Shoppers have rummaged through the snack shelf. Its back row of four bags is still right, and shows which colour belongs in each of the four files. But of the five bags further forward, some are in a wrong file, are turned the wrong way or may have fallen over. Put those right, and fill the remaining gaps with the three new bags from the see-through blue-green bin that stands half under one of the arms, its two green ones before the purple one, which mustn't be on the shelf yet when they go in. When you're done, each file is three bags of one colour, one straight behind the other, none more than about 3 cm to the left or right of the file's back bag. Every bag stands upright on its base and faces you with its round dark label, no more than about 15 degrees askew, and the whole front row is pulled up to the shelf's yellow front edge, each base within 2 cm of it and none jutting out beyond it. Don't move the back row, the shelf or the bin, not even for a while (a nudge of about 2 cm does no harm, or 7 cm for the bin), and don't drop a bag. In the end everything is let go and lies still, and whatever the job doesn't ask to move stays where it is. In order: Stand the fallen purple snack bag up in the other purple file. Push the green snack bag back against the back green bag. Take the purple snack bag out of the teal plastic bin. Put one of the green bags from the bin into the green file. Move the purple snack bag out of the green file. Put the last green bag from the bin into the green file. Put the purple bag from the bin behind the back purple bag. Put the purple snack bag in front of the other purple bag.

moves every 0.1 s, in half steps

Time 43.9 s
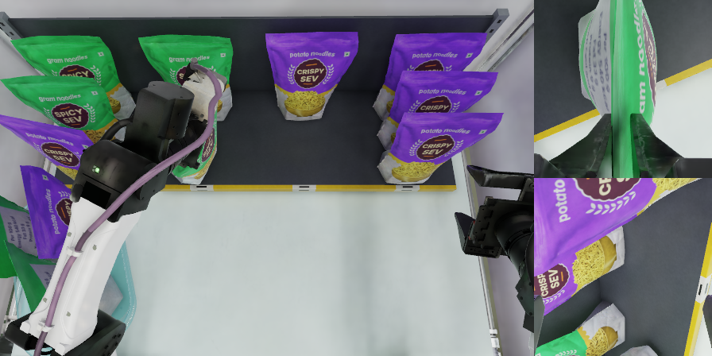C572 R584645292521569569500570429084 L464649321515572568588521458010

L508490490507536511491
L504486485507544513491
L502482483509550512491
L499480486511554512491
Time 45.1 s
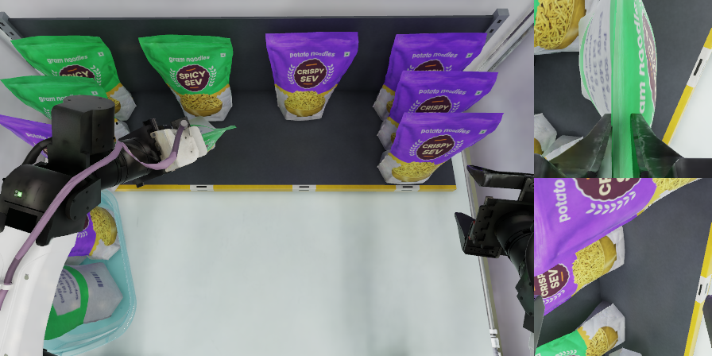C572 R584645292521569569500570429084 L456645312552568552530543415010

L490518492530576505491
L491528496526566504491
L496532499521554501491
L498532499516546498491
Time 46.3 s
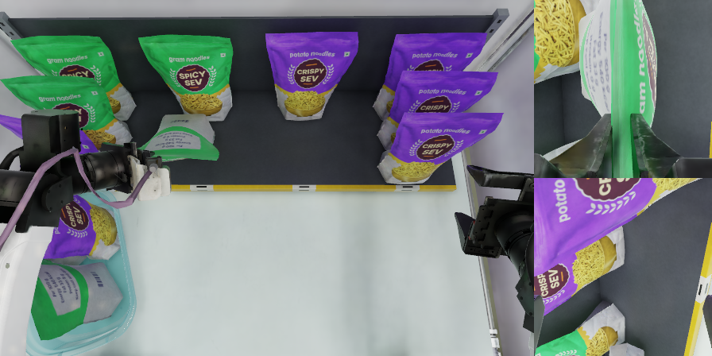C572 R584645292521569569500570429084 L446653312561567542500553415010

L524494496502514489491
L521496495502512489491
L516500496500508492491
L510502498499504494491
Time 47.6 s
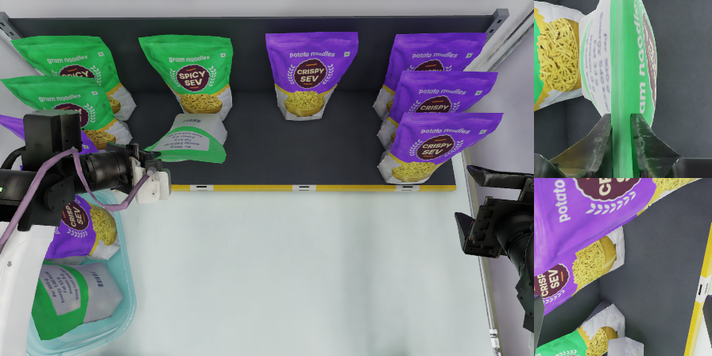C572 R584645292521569569500570429084 L449653312567563539498554416010

L500540525488500501491
L501538522490500502491
L502524518494500501491
L501514512
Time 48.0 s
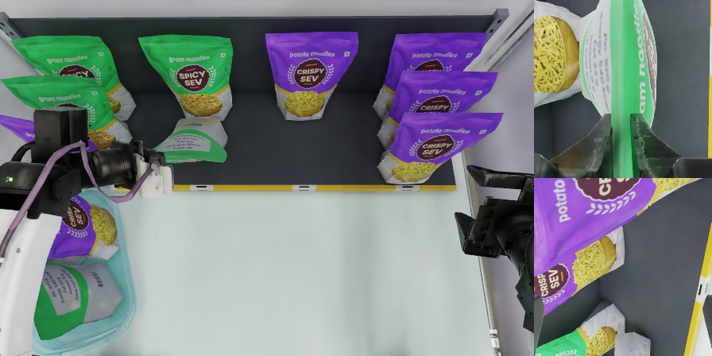C572 R584645292521569569500570429084 L449657313567565536498551414010

L500510510
L500510510
L500510510
L500510510
L500510510
L500510508
L499506506
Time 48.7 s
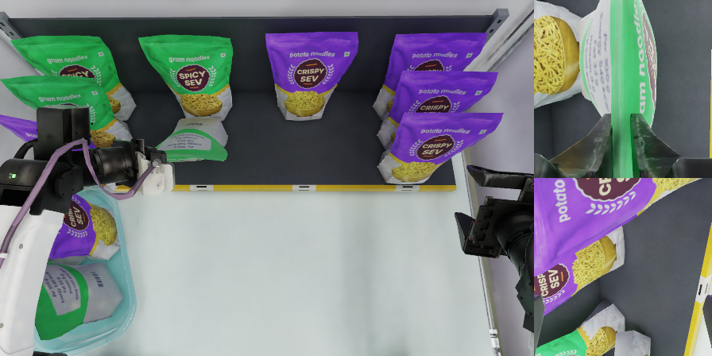C572 R584645292521569569500570429084 L449658315567565536498550414010

hold
hold
hold
L500502500498500500540
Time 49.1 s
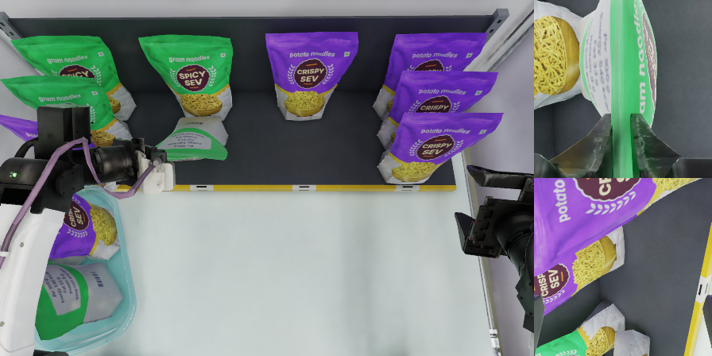C572 R584645292521569569500570429084 L449658315567565537497551414012

L499502502498500500540
L497506515502498501540
L494534518495494503540
L491546537497492505536
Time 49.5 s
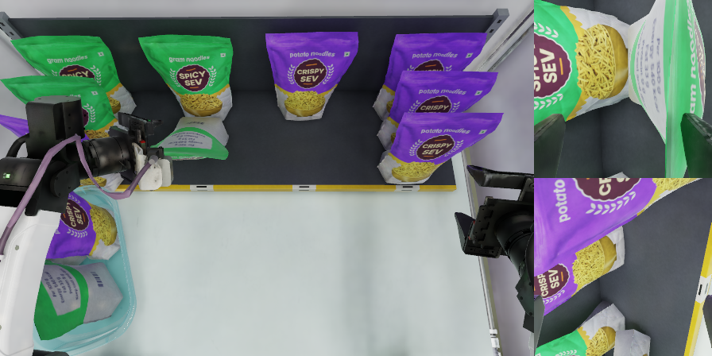C572 R584645292521569569500570429084 L450651320569558544496563422074

L489554556501492504523
L487560573505490505500
L485558584508488506500
L482552587512486505500
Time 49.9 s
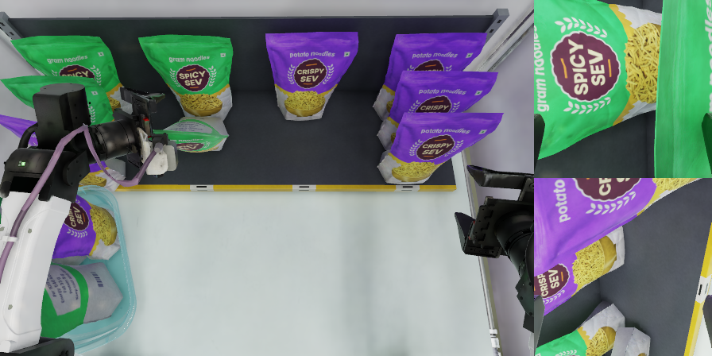C572 R584645292521569569500570429084 L451651332569551551497573431085

L480550587514486507500
L476544588516484506500
L473542591518482508500
L469536577516480506500
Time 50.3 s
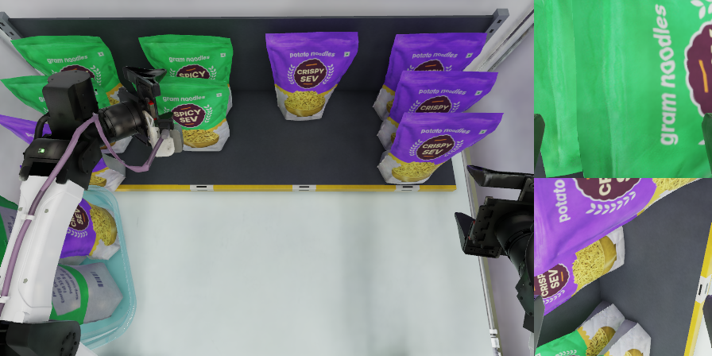C572 R584645292521569569500570429084 L451650345569541560497584446085

L465532566516480506500
L455518511505480505500
L445512462493482506500
L450530422481482505500
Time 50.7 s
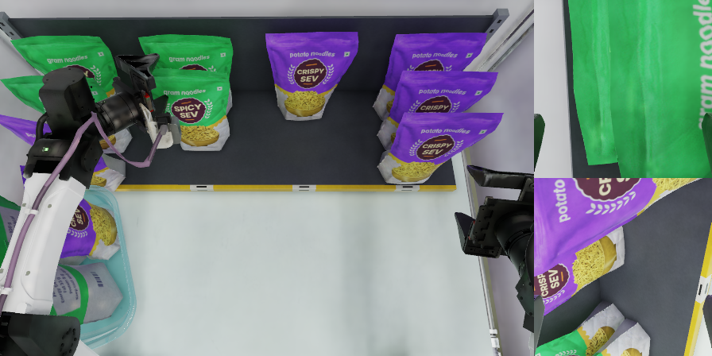C572 R584645292521569569500570429084 L448647349567534566497590457085

L459522397480484503500
L474526399480486503500
L478540419480488503500
L480560453476488502500
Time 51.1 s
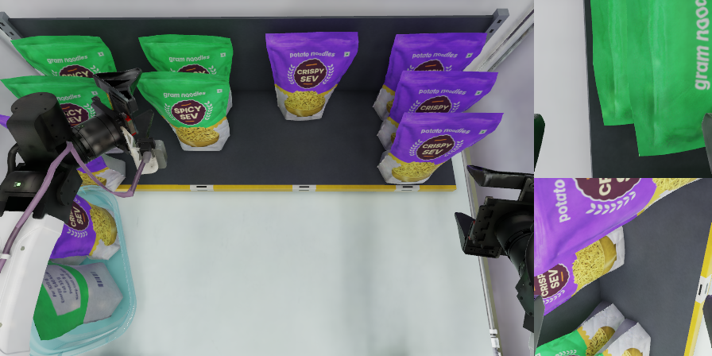C572 R584645292521569569500570429084 L445639336566531568498592461085

L481578474472488503500
L484582485471488501500
L486578485471488501500
L486576485471488501500
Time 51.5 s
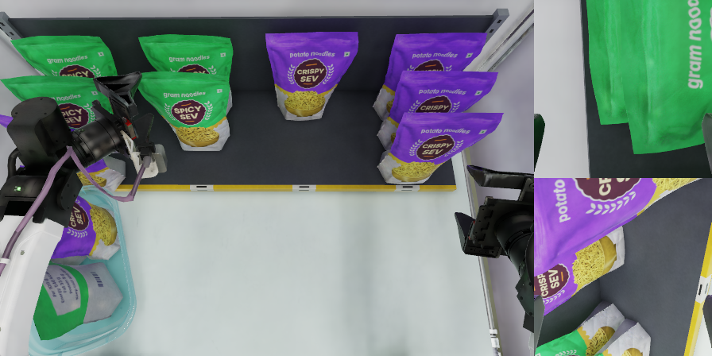C572 R584645292521569569500570429084 L445641336566532568497592460085

L486574485471488501500
L484566485473488500500
L487548487478488501500
L489526490485492499500
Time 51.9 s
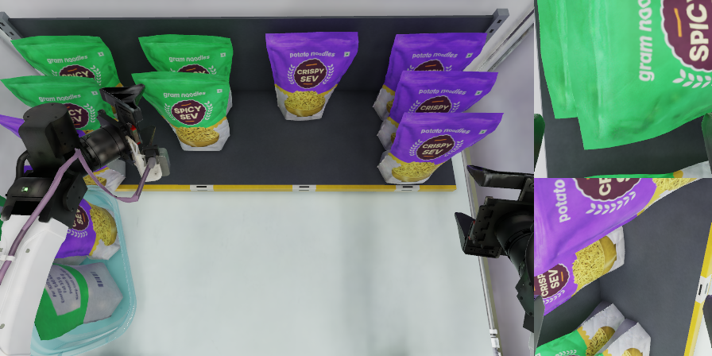C572 R584645292521569569500570429085 L443649335563539567498587451085

L494508493494496499500
L499500494
L501496496
L502494500
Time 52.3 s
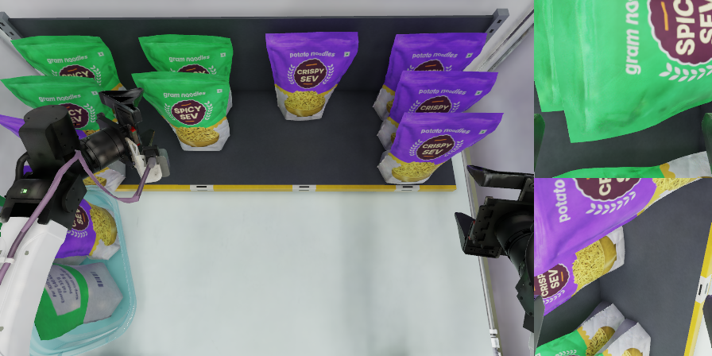C572 R584645292521569569500570429085 L442650333562540568500586449085

L502496501
hold
hold
L490504494491488496500
L481510488480478493500
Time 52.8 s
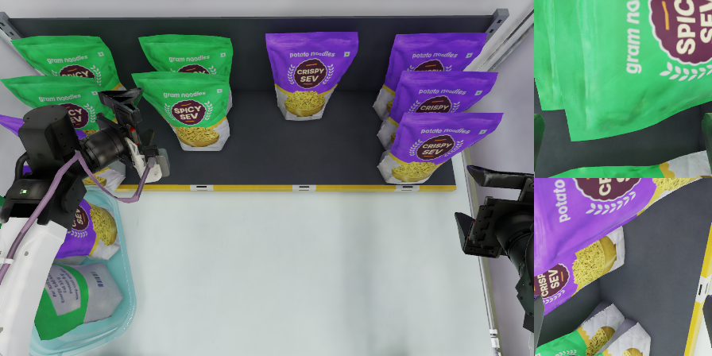C572 R584645292521569569500570429085 L442650333561541568501585448085

L465510474468458485500
L455508459458446481500
L445496441455430476500
L440488430454418472500
